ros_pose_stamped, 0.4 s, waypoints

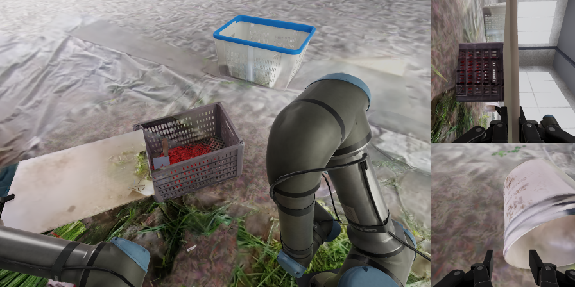R 438 -350 166, 62 -38 -69, -49 -87 4, 49. L 460 774 266, 42 -91 0, 0 0 100, 14. Camera 15 7 966, 64 -5 -76, -13 -99 -4
right_pose: {position: {x: 0.4383, y: -0.3501, z: 0.1657}, orientation: {x: 0.891, y: -0.224, z: 0.377, w: 0.118}}
right_gripper: {position: 0.0486}
left_pose: {position: {x: 0.4597, y: 0.7744, z: 0.2656}, orientation: {x: 0.690, y: 0.153, z: 0.154, w: 0.690}}
left_gripper: {position: 0.0139}

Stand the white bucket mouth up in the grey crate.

right_pose: {position: {x: 0.4387, y: -0.3494, z: 0.1519}, orientation: {x: 0.890, y: -0.224, z: 0.378, w: 0.117}}
right_gripper: {position: 0.0480}
left_pose: {position: {x: 0.4595, y: 0.7746, z: 0.2657}, orientation: {x: 0.690, y: 0.153, z: 0.155, w: 0.690}}
left_gripper: {position: 0.0003}
